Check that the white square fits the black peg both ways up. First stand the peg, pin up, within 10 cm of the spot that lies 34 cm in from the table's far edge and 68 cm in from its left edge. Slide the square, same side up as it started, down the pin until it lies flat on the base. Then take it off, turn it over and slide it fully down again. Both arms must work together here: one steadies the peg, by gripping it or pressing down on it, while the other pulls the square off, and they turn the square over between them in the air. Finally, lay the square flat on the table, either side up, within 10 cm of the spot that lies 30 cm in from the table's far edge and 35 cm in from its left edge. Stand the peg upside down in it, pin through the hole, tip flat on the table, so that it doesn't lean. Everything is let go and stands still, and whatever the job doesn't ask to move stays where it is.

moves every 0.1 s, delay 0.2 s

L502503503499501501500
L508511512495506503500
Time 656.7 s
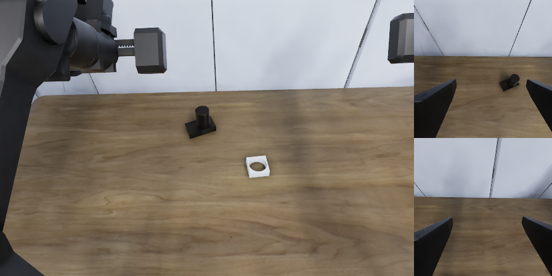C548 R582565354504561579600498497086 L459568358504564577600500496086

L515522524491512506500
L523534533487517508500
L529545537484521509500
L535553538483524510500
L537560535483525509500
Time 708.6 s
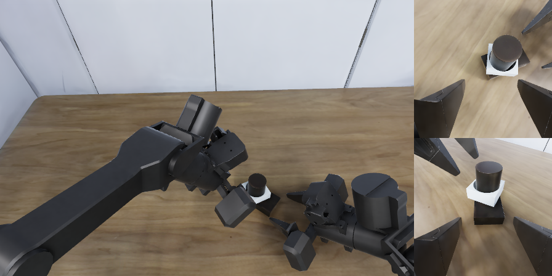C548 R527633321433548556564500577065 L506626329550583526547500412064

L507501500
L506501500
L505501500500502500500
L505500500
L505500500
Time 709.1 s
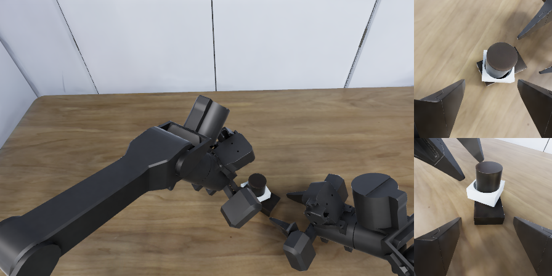C548 R527633321433548556564500577065 L509626329551582525544500410064

L504500500500501500500
L504500500
L503500500
L503501500500501500500
L503501500
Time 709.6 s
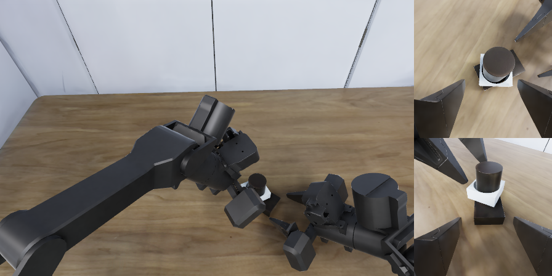C548 R527633321433548556564500577065 L511627328551582524542500409064

L504500501
L505500501500502500500
L505500500
L504500500
L504500500
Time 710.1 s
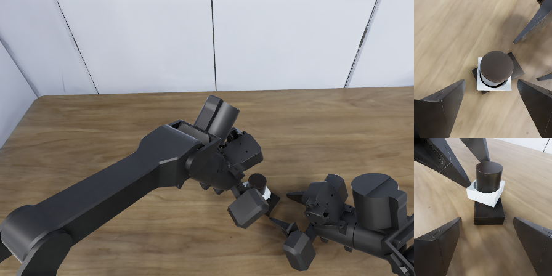C548 R527633321433548556564500577065 L513627329552582523541500409064

L502500501
hold
hold
hold
R498502503 L503504501
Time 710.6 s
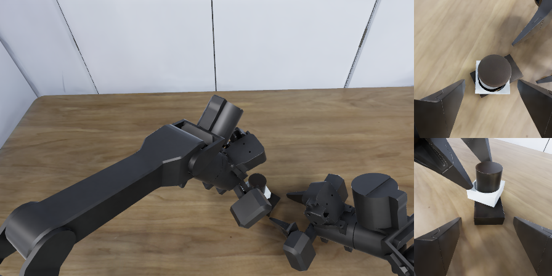C548 R527633321433548556564500577065 L514627329552582523540500408064

R495503505 L505508502
R494504505 L506510503
R494505505 L506510503
R494504506 L505509502
R493504506 L504508502
R493504505 L503505501
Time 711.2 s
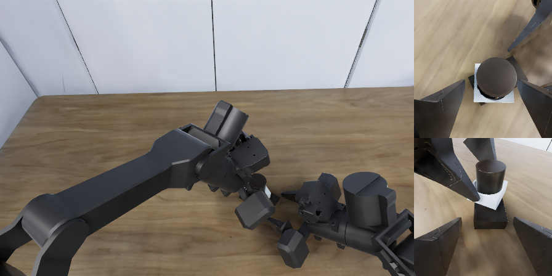C548 R525635323432548556564500577065 L517631330552582523540500408064

R494504505 L501503501
R496502504 L500502500
R498502503
hold
hold
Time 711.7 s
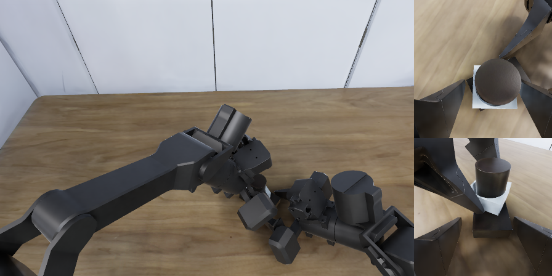C548 R522637325432548556564500577065 L517633330552582523540500408064

R500501500500500500460 L500500500500501500460
R500501500500500500460 L500500500500501500460
R500500500500500500460 L501500501500500500460
R500500500500500499461 L501500500500500500460
R500500500500500500461 L501495500500500500460
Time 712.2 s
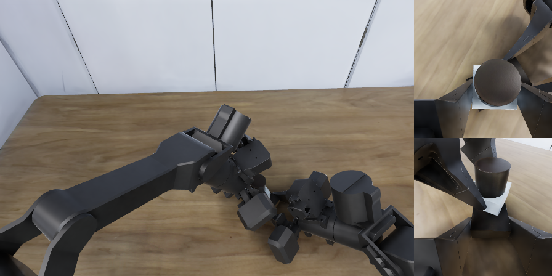C548 R522637325432547556564500577039 L517633330552583523540500408042

R500500500500500500461 L501491500500500500460
L501487501
L501487501
L500487500
L500487500
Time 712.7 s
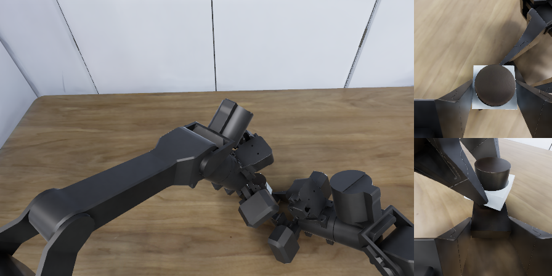C548 R522637325432548556564500577039 L518629330552583522540500408042

L500492501
L500493501
L500492500
L500491500
L500492500
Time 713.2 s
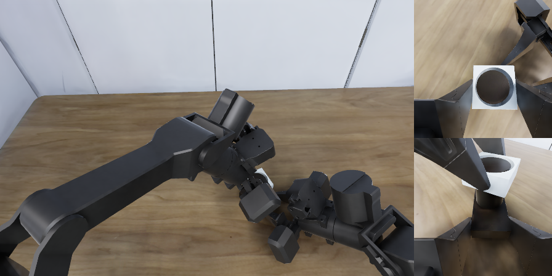C548 R522637325432548556564500577039 L518625330552583522540500408042

L500493500
L500493500
L499493501
L499494501
L500495500
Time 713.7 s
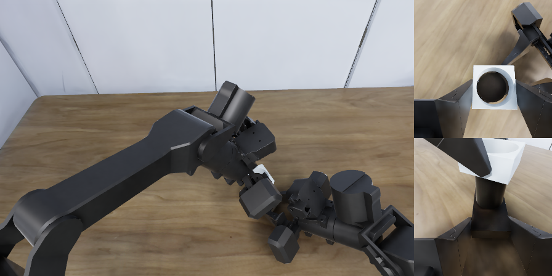C548 R522637325432548556564500577039 L518621330552583522540500408042

L500495500
L500495501
L500495501
L500496500
L500496500
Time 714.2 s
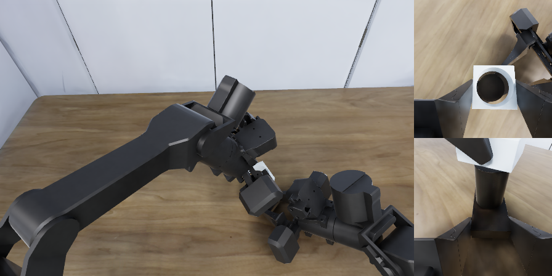C548 R522637325432548556564500577039 L518619330552582523540500408042

L500496500
L500495500
L500495500
L500495500
L500495500
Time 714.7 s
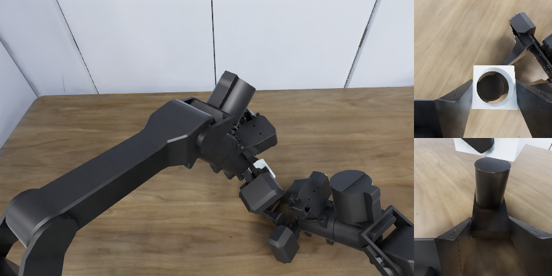C548 R522637325432548556564500577039 L518617330552583523540500408042

L500497500
hold
hold
hold
L496501504500498500490
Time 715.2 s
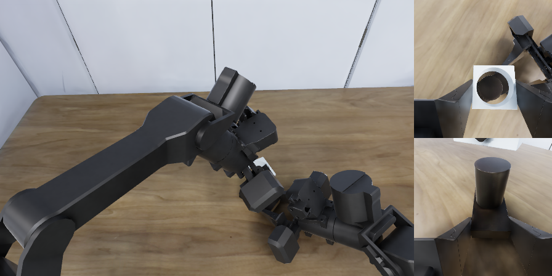C548 R522637325432548556564500577039 L518616330552583523540500408042

L483504515500491500490
L463510528500482500490
L444516536500473500490
L429519537500467500490
L419521532499464500490
L413521525499463500490
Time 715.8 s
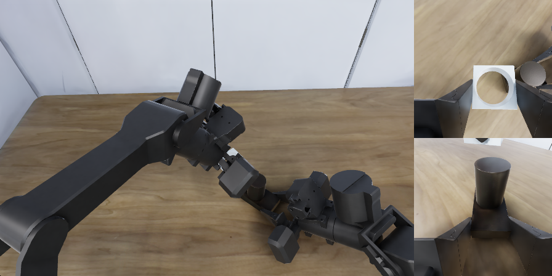C548 R522637325432548556564500577039 L498622343541583539568500427042

L412522515500463500490
L417520506501465500490
L429518498500470500490
L447513494500477499490
L469508495500486499490
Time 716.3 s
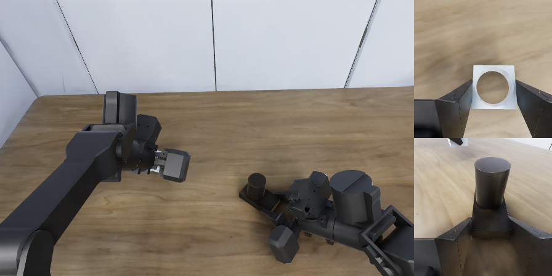C548 R522637325432548556564500577039 L457632350511583555598501479042

L487503498500494500490
L498501500
hold
hold
hold
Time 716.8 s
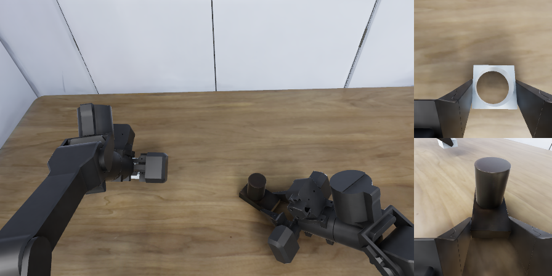C548 R522637325432548556564500577039 L450633349505583556600500491042

hold
R500494500 L500505500
R500489500 L500509500
R498485501499501501490 L500511500
R497485502497501502490 L499509500
R496486502496501502490 L499506500
R496485502496501502490 L500504500
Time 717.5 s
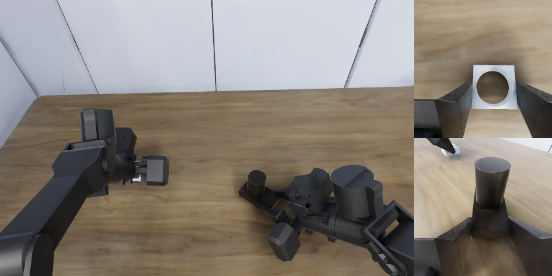C548 R522633325433549556564502576039 L449637349505583556600500492042

R495486501495501502490 L500502500
R495485501495502503490
R495486501495502503490 L500500500500500500526
R495485502495502502490 L500501500500500500526
R495486502495501502490 L500496499500500500525
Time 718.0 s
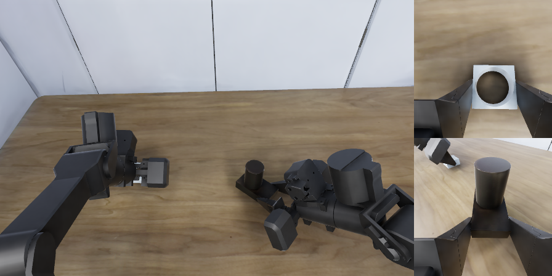C548 R520626326432551553566511574039 L449638349505583556600500492042

R495486502495501502490 L500490497500500500506
R495486502495502502490 L500486496
R495486501494502502490 L500486496
R495486501494502502490 L500486497
R495486501495502502490 L500487497501499499500
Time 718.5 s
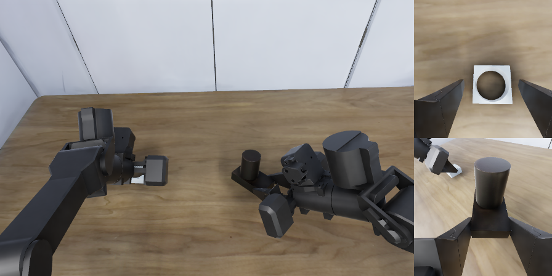C548 R517620327432554550568520571039 L449634347504583556600500492066

R495486502495502502490 L502486498503497497500
R495486502495502502490 L503487498504495495500
R494486502494502503490 L505486498506493493500
R494487502494502503490 L506487498507492491500
R494487502493503503490 L507488498507492490500
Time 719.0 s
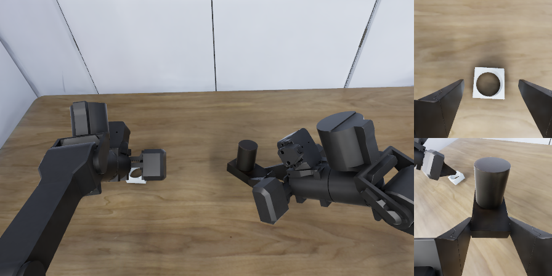C548 R515614328433557548570528565039 L450627346505579561600495498066

R493487502492503503490 L507488498506492490500
R492488503491504503490 L507487498507492490500
R491489503491504503490 L507487498507493489500
R490489502491504503490 L507488498506493489500
R491489502490504503490 L507488498506493489500
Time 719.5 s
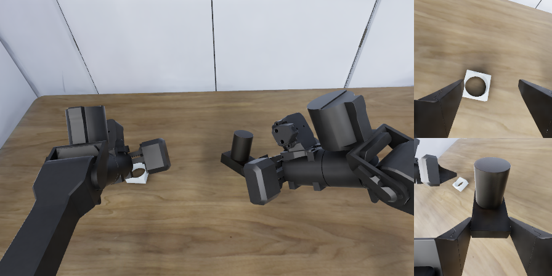C548 R511608329433560543572541556039 L453621346508570570597477511066

R491489503490504503490 L507488498506494489500
R491488503491505504490 L506488498507494488500
R491489503491505503490 L507488497506494487500
R491489503491505503490 L508488498506493486500
R491489503491505503490 L509490497506493484500
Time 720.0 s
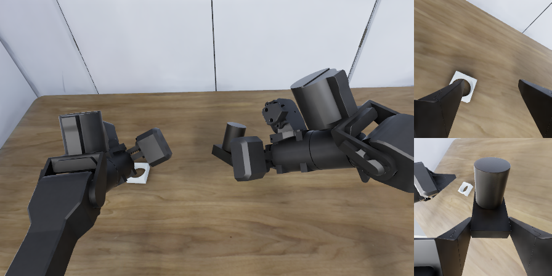C548 R507603330433563539574553542039 L457615345513560579588457519066

R491489503490505503490 L509492497506494483500
R491489502490505502490 L510493497505495482500
R491490502490505502490 L510492497505495482500
R490489502490505503490 L509492497505495482500
R491489503491506503490 L509492497505495482500
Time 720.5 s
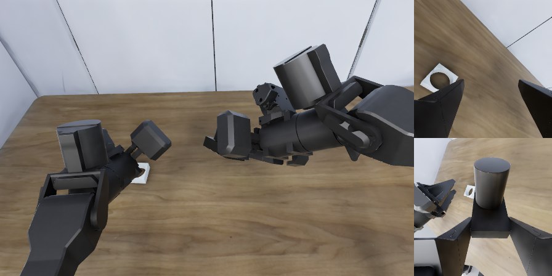C548 R502599332434567534575561526039 L461610344519548586570432523066

R491489503491506502490 L510493497504496481500
R491489503491505502490 L509493497504497481500
R491489503491506502490 L509493497503497481500
R491489503491506502490 L510492497503498481500
R491489503490506502490 L510492497503499481500
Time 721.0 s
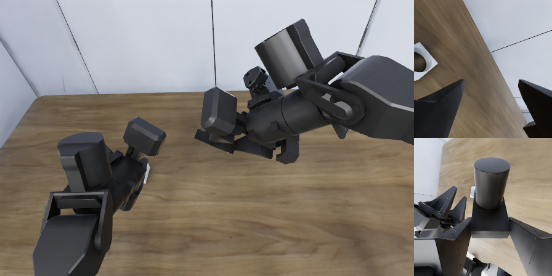C548 R498594333435570530575566508039 L465607343525535590543413522067

R492489503490506502490 L509492497503499481500
R491489502491506502490 L509493497502500481500
R491488502491506502490 L509493497502500481500
R491489502491506501490 L509493497502501480500
R491488502491506501490 L509493497502501480500
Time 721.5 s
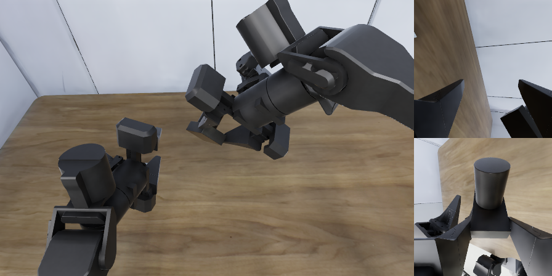C548 R494589335436573525573568489039 L470603341532522592512403519067

R491489503491506501490 L509492497501502481500
R491489503491506501490 L509493497501502482500
R494493501494504501490 L505496498501501488500
R498497500 L506496498500502488500
L507495497500503486500
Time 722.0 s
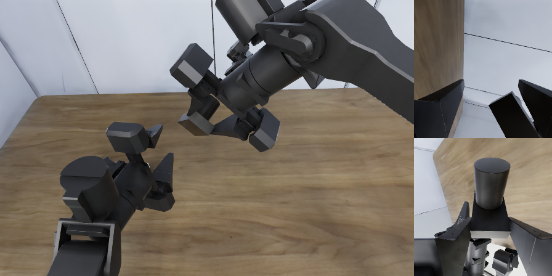C548 R490584336438575521570566471039 L474600340538509592482403517067

L506496497500503489500
L505496498500502489500
L505495498500502488500
L506495498500503488500
L505496498500503489500
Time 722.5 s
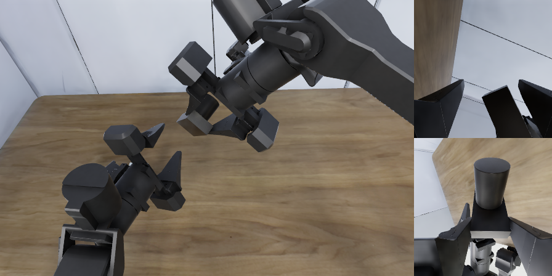C548 R490584336438575521570566471039 L476598339542501591463409518067

L505497498500503490500
L505497498499503490500
L504497499499503491500
L504498499500503492500
L504498499500503493500
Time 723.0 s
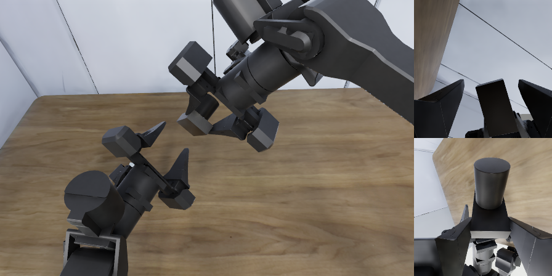C548 R490584336438575521570566471039 L478595339545493589449417520067

L503498499499502493500
L503497498499502493500
L504498498500503493500
L503498499500502495500
L503499499499502495500
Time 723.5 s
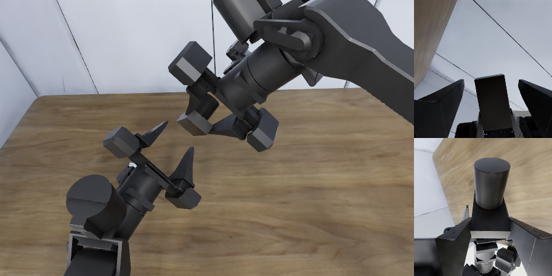C548 R490584336438575521570566471039 L480594338547488587440423522067

L503497499499502494500
L503497499499503493500
L503497499500503493500
L503498499500503493500
L503499499499502496500
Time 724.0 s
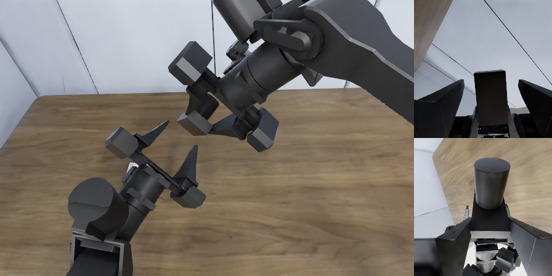C548 R490584336438575521570566471039 L481593338549484586433430525067

hold
hold
hold
hold
hold
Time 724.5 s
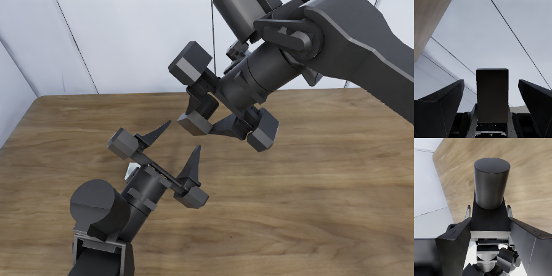C548 R490584336438575521570566471039 L482593337550483585431433527067

hold
L502499504499501499500
L505499508
L507498509499501499500
L507498509
L505499509
L505499508
L503499505
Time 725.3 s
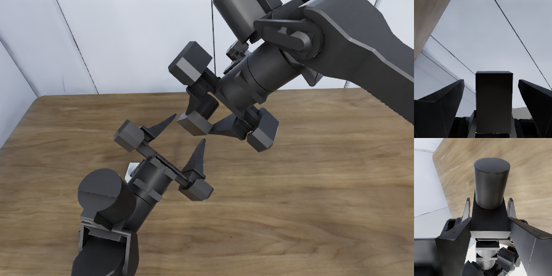C548 R490584336438575521570566471039 L485592341551484584431434529067

L502499503
hold
hold
L500501500500500500460
L500501500500500500460
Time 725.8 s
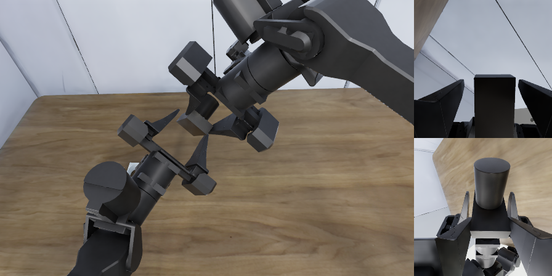C548 R490584336438575521570566471039 L486592343551484584431434529067

L500501500500500500460
L500501501499500500461
R500499500501500500526 L500501500500500500461
R500500501501500500526 L500500500500500500461
R503497499500500500525
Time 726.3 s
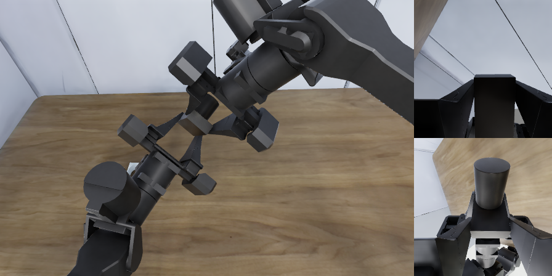C548 R490584336438575521569566471039 L486592343551483584431434529040

R506493497500500500505
R508491497
R508491497
R508493497501499500500 L495502501498497506490
R507493497503498500500 L491505503496494512490
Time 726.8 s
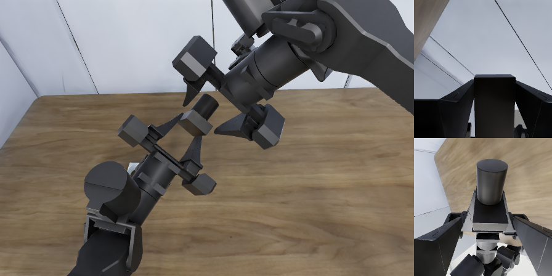C548 R492581335438575522569566472065 L486592343551484585430434529040

R503502497507495499500 L488507504495493516490
R499509498511493499500 L488507503495493516490
R496514499512492499500 L488508503494493516490
R496513499512492499500 L489508503494494516490
R496512499512493499500 L488507503494495517490
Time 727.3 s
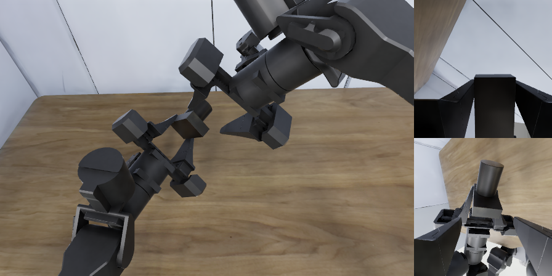C548 R493582334436572525572568487065 L481595344544503590446421529040

R496512498512493499500 L487508503493495517490
R496512499512494499500 L488507503493496517490
R496513499511494499500 L488508503493497517490
R497512499512494499500 L488508503492498517490
R497512499512494499500 L487508503492498516490
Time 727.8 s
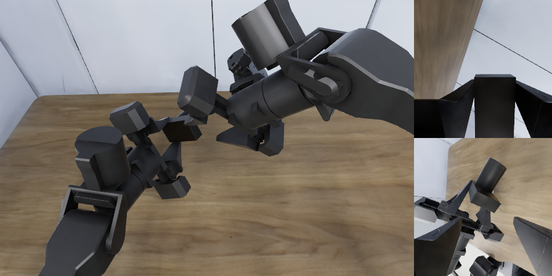C548 R491588333433568531573568510065 L475599346534525591468412536040

R496513498511494499500 L488507503492499516490
R496512498511494499500 L488508503491500517490
R496512498512494499500 L488508503491500517490
R496512499512494499500 L487508503491501516490
R496512499512494499500 L488509503490502516490
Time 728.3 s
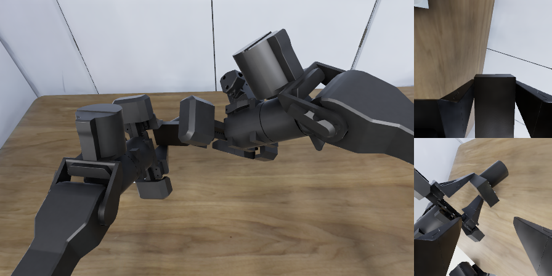C548 R489594331430562536571563531065 L469603347523546585494413549040

R497512498512495498500 L488508502490502516490
R497512498512495498500 L489507502490503516490
R496512499512495499500 L487508502489503515490
R496512499512495499500 L487508502489504515490
R496511498512495499500 L488508502489505514490
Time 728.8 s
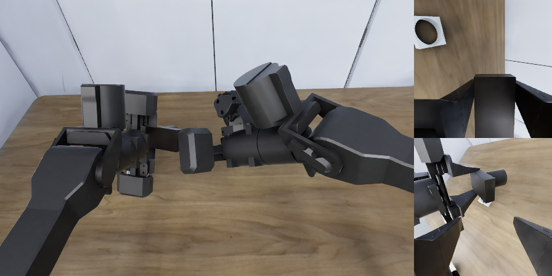C548 R488599331428556541569552550065 L464606349513565575519424563040

R497512498511496498500 L488508502488506514490
R497512498511496499500 L488507502488506514490
R496512498512496499500 L488507502488507513490
R496513498512496498500 L488508502488508513490
R496512498512497498500 L487508502487508512490
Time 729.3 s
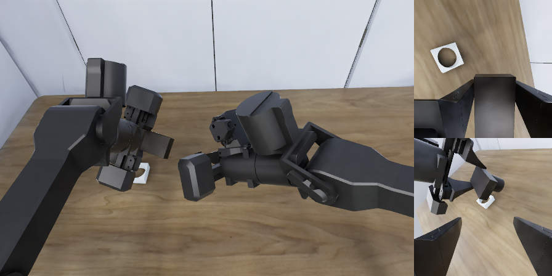C548 R486605329425548545564540566065 L458610350502581559542445573040

R497511498511497499500 L488507501487508511490
R498508499507498499500 L492504501492505507490
R499507499506498499500 L494504501493505506490
R498508499507498499500 L493505501491505506490
R498508499507498499500 L492504500491506506490
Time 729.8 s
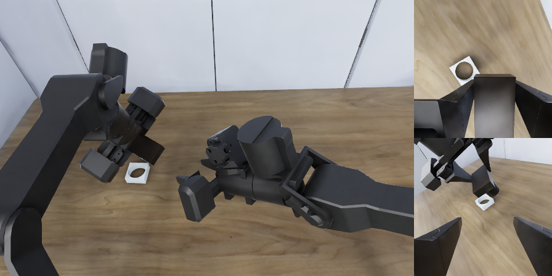C548 R484609328423543548561527574065 L454613351496590544557466575040

R498509499507498499500 L493503501492506506490
R498508499506498499500 L494504501492506505490
R498507499506499499500 L494504500493505505490
R498506499505499499500 L495503500494504504490
R499506500505499499500 L495503500494504503490
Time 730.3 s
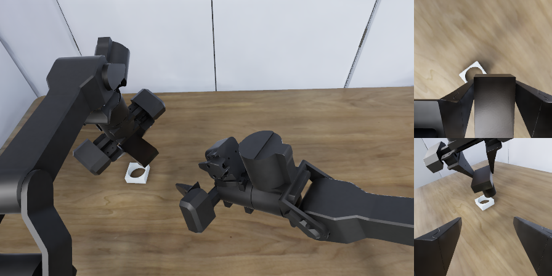C548 R483613328422538550559517579065 L450615351491595531567482572039

R499506500504499499500 L495503501494504503490
R499505499504499499500 L495503500495504503490
R499505499504499499500 L496502500496504502490
R499506499504499499500 L497502500496503502490
R500505500503500500500 L497503500495503502490
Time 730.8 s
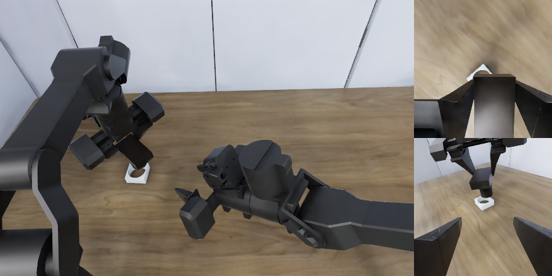C548 R482615327421535551557510582065 L448617351489596524573492568039

R500504500 L498502500497502502490
R499503499502500500500 L498502500
R499504499503500499500 L498503500498501501490
R499505500504499499500 L499504500
R499505500504499499500 L499504499498501501490
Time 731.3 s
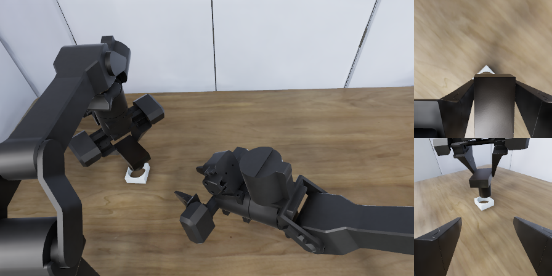C548 R482616327421533552556506582065 L447618352487597520575497566039

R499505499504499499500 L498504499
R499505499504499499500 L498504500498502501490
R500504499 L499503500
R500502499
hold
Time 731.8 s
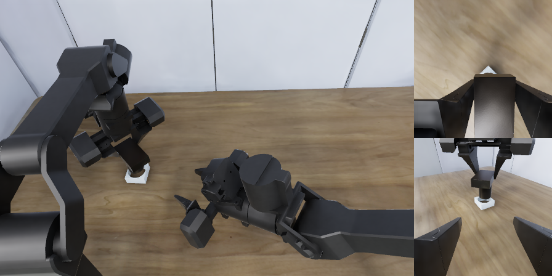C548 R481618327420530552555500584065 L447620352486598517577500564039

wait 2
L500502499
L499503499
L499505499
L500506500
L500507500
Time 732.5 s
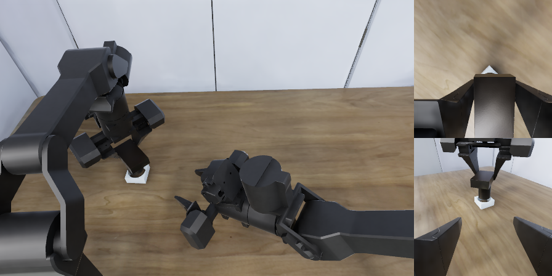C548 R481619326420531552555499584065 L446621351486598517577500564039

L500506500
L500507500
L500507500
L500507500
L500508501
